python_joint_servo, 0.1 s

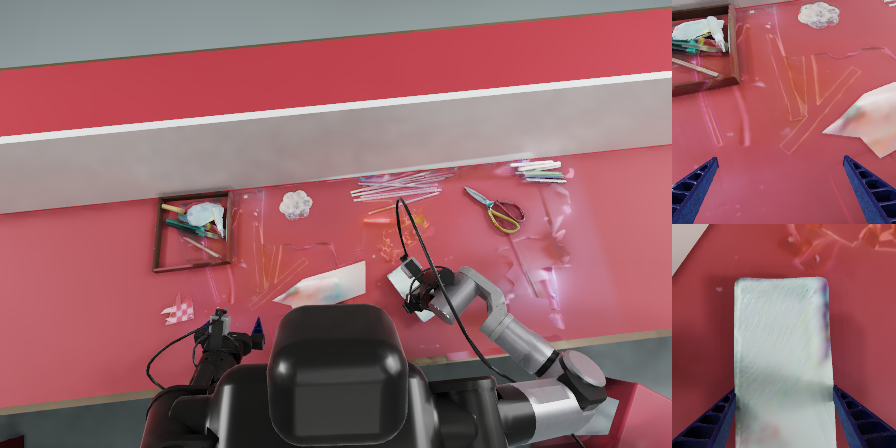R joints -12 -59 32 -118 -45 65 -80, 303 -253 42, 28 19 -94, 57 -82 1, 74. L joints 50 18 -11 -141 11 29 92, 239 230 118, 80 -10 -60, -13 -99 -1, 103. Camera 45 -28 1230, 37 -1 -93, -4 -100 -1
right.servo_j([-0.208, -1.035, 0.558, -2.051, -0.780, 1.133, -1.400])
right.gripper.move(0.074)
left.servo_j([0.874, 0.314, -0.187, -2.459, 0.186, 0.498, 1.611])
left.gripper.move(0.103)

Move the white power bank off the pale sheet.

right.servo_j([-0.204, -1.023, 0.565, -2.028, -0.771, 1.109, -1.415])
right.gripper.move(0.058)
